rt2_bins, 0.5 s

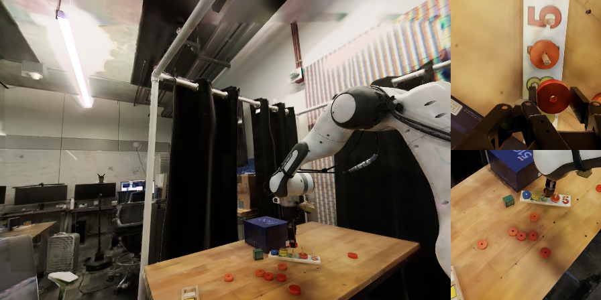R 593 -103 69, 2 -1 -100, -68 74 -2, 36. Camera -84 503 379, 90 -40 14, -40 -92 -5

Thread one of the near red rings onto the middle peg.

0 131 127 123 128 128 128 255
